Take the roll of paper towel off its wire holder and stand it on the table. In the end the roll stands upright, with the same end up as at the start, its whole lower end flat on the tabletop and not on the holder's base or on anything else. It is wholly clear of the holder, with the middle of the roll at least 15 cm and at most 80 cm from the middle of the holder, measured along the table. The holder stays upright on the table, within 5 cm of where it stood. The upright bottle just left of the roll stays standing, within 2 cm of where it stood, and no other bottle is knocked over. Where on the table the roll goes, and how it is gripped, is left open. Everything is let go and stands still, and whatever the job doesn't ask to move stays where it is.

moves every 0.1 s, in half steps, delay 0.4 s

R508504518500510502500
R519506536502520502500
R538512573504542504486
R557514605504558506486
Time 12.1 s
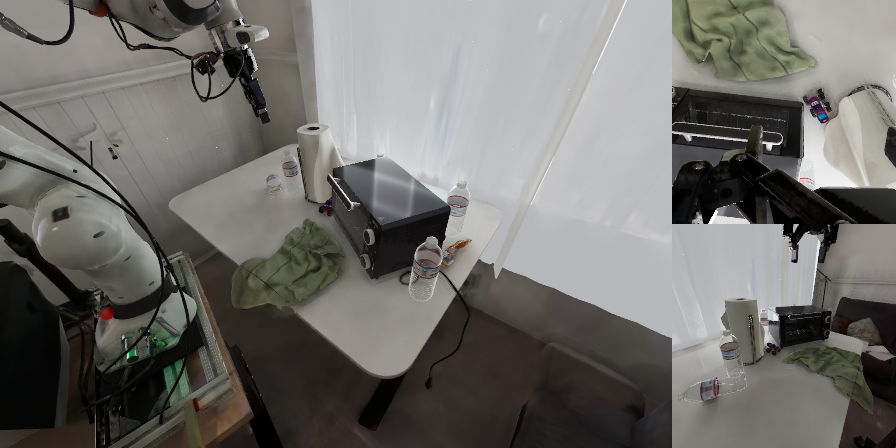C539 R447561438516599499457508590087e370484339

R575518634506572506478
R588524652506578508488
R594528662506584510479
R594532666506586512487
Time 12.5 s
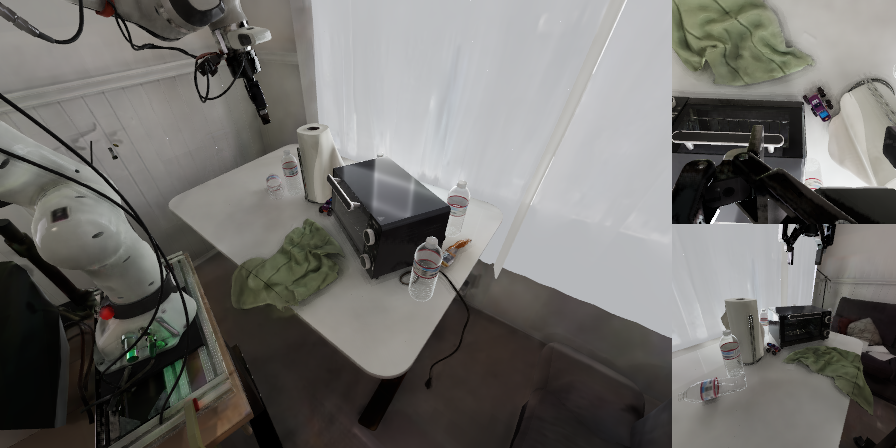C539 R448562442515599499468506594080e374483343

R592536662506588514485
R588540658504588516493
R582546652504588516500
R576552648504586514500
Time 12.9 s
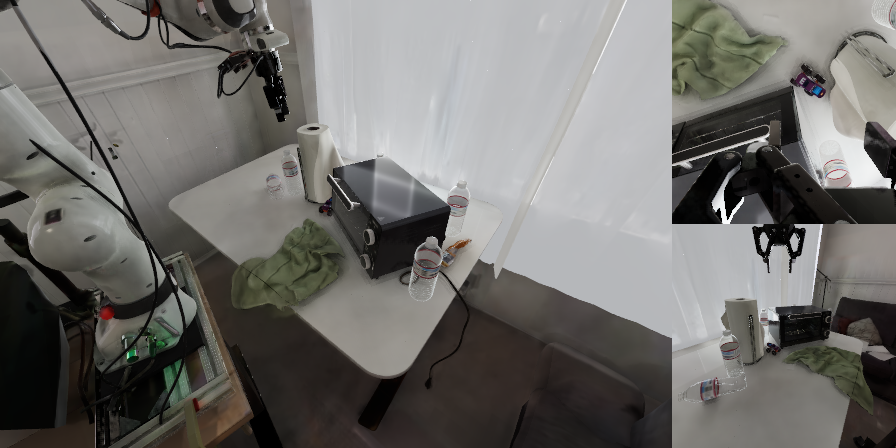C539 R458566461513599498505501600059e392484358

R567552630502576512500
R559552613502566510500
R546540587500552508500
R536528565498540504500
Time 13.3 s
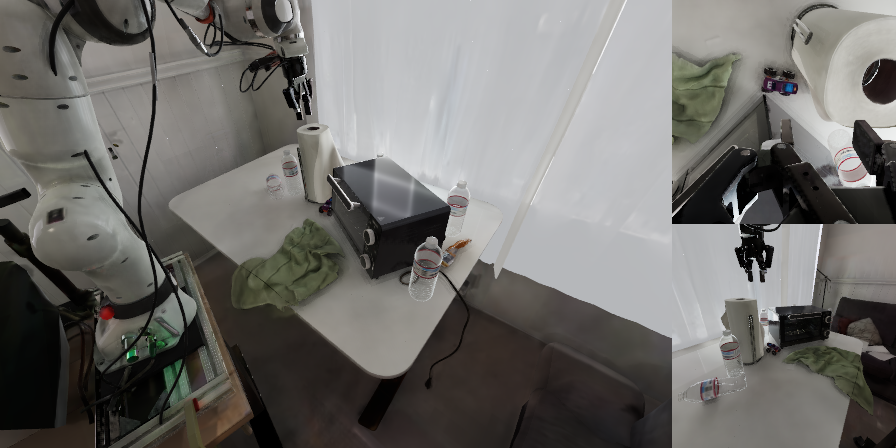C539 R470572482506600499547498588048e414493374

R525510541498526502500
R515498524498514500500
R510490512496508500500
R506488504496506498500
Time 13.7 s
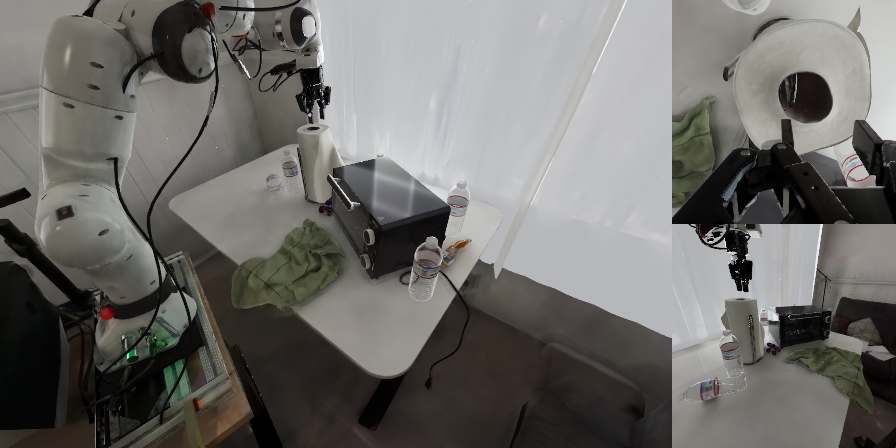C539 R478581497500600501572499569048e425506388

R506490500496504498500
R504494500
R504496500
hold
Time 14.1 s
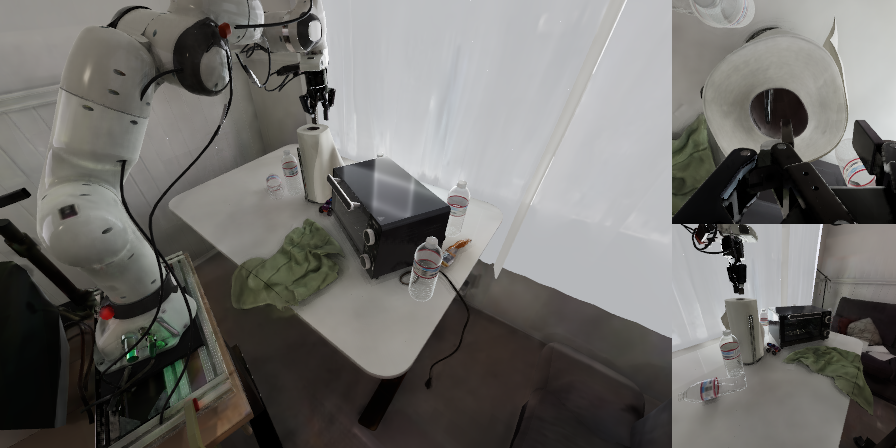C539 R480583501499600501577500564048e427512392

hold
hold
hold
hold
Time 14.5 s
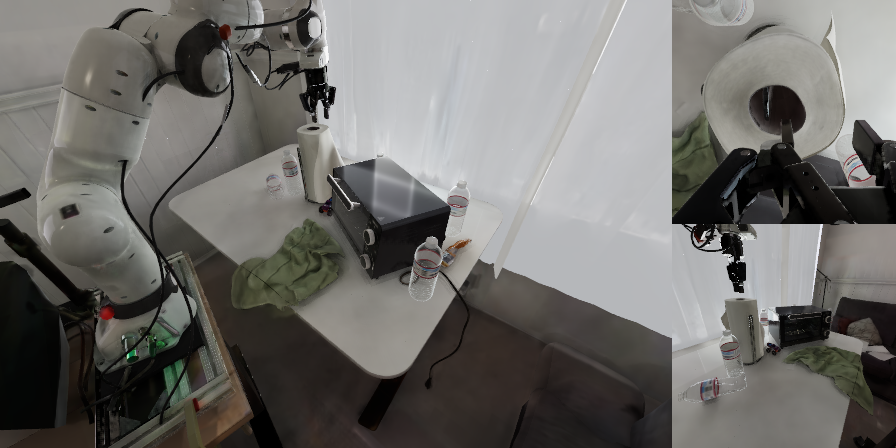C539 R480582501500600500578500563048e427513393

hold
hold
R496502504
R494506510
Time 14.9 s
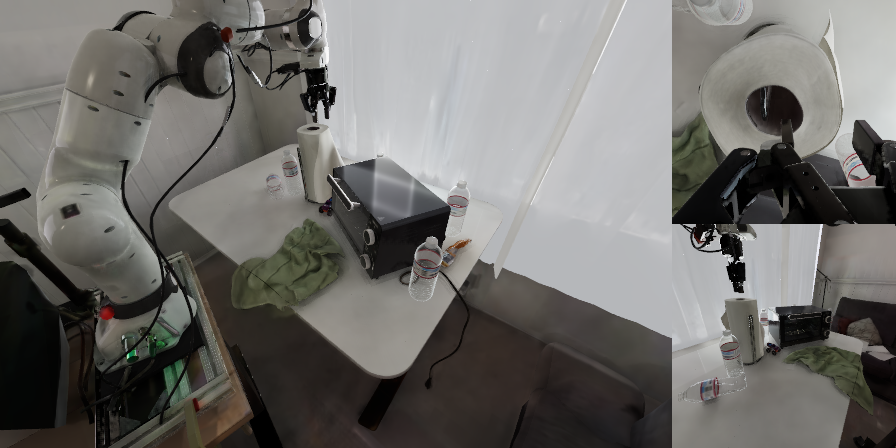C539 R481582501500600500578500562048e427513394

R492512514500496500500
R492518516
R496522514
R498526510
R502526508
R504526506
R504526508
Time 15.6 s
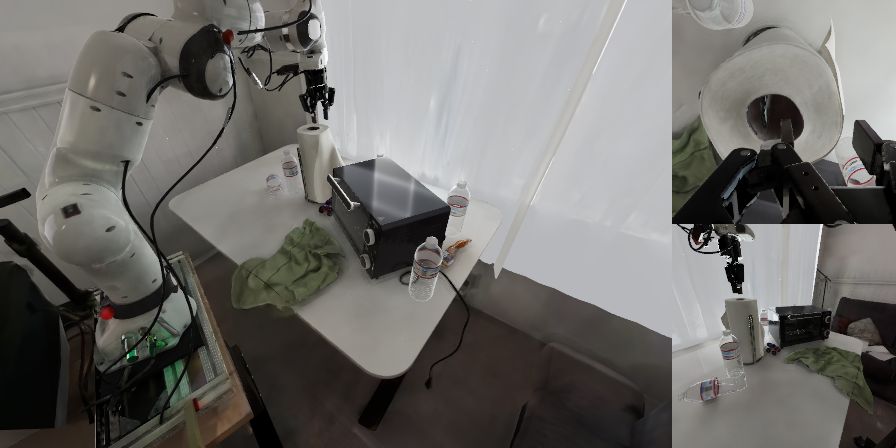C539 R479583502500600499577501563048e427514395

R504526508
R504528510
R504528508
R502524506
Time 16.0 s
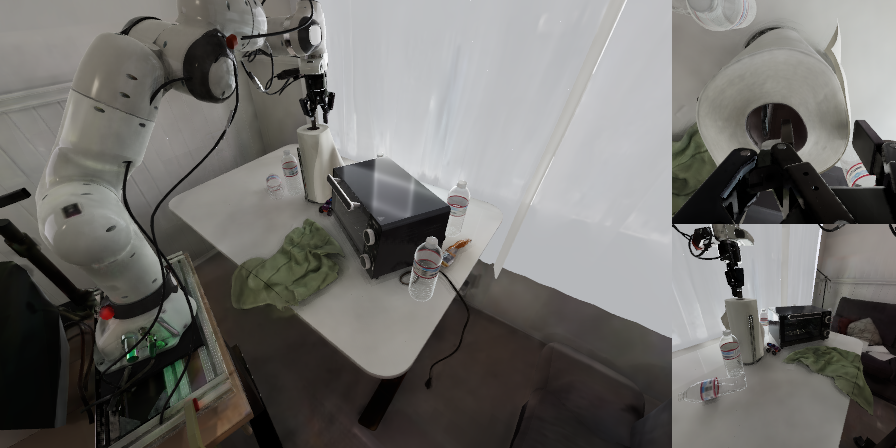C539 R479587502499600498577502564048e428516396

R502522506
R502522506
R502520506
R500516504504498498491
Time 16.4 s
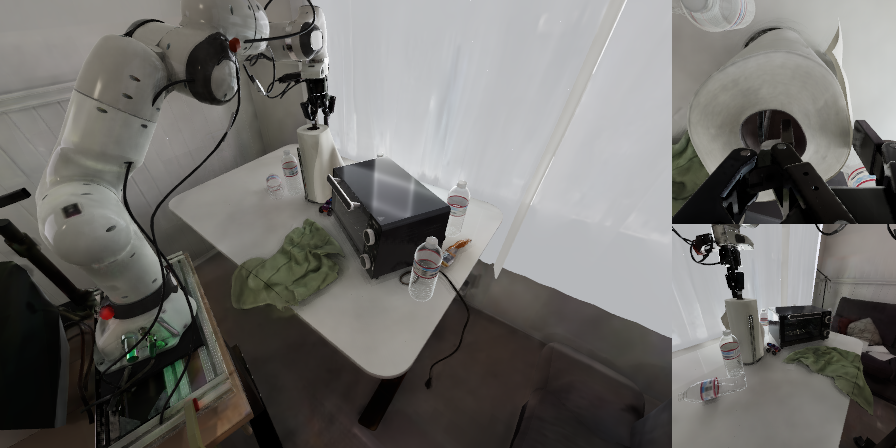C539 R479590503498600498577503564048e428517396

R498512500504498498491
R496510500504498498460
R498508502504498498461
R498506502504500498463
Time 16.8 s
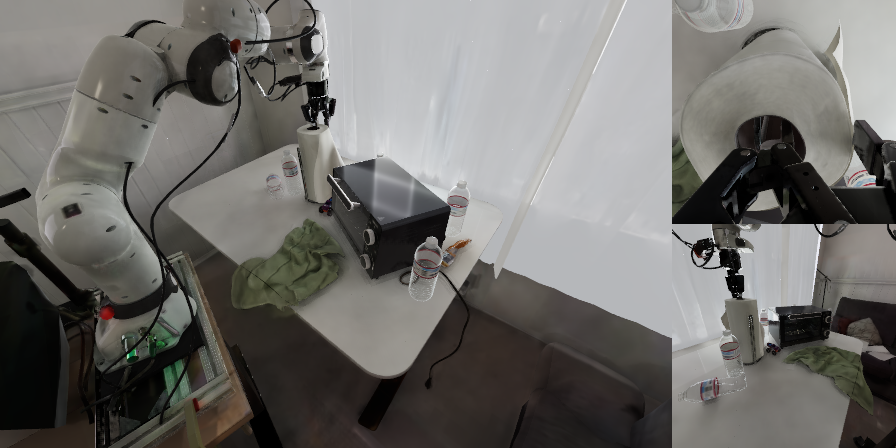C539 R479592503499600498577502564047e428517396

R498506502504500498463
R498506502504500498463
R498506502
R500506500
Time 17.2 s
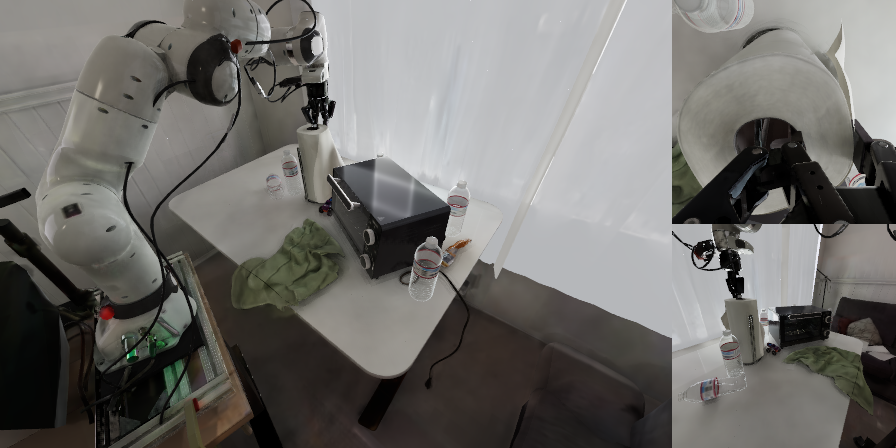C539 R479593503499600498577503564037e428517396

R502506500
R502506498
R504506500
R504506500
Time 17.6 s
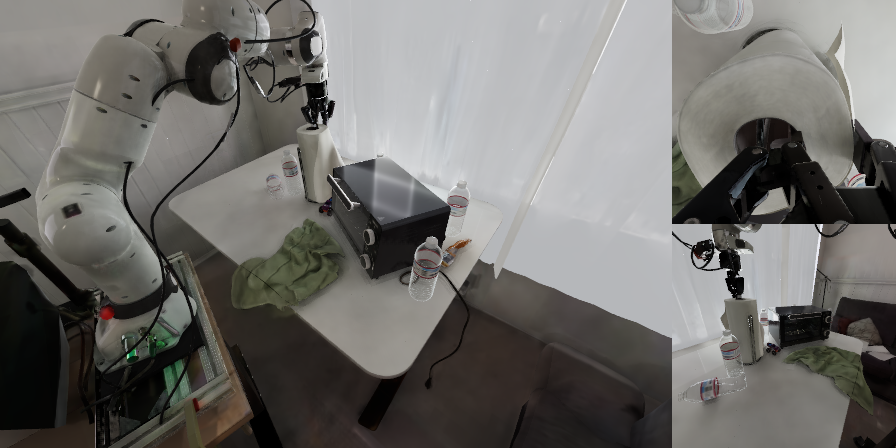C539 R479593503499600498577502564037e428516396

R504506500
R504500500
R504492500
R504480500
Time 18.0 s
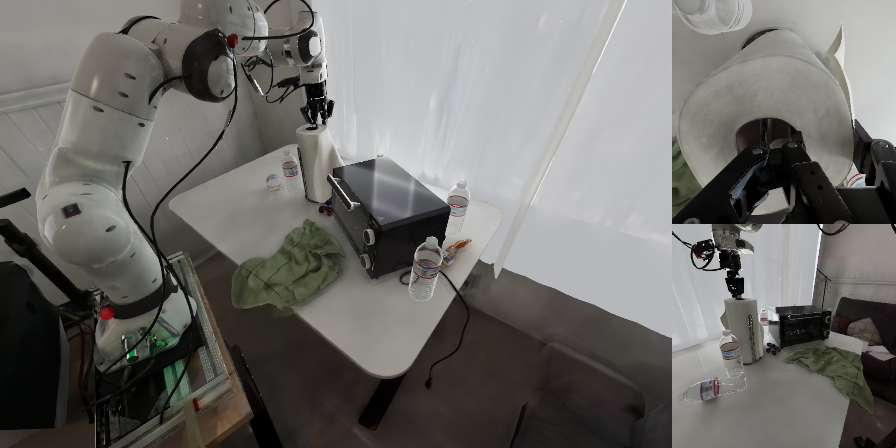C539 R478593503500600499577501564037e428515395

R504468500
R504450500
R504432500
R502414498
R498402494
R492390492
R488384492496498504490
R486376490498498504490
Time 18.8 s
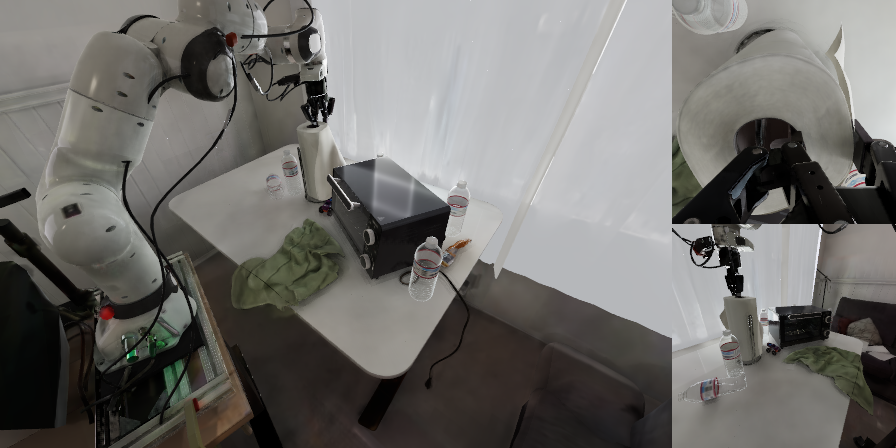C539 R480590504501600501577499564037e427515395

R484370486500496504490
R481364478502496504490
R479358473504496502490
R475350467506494502490
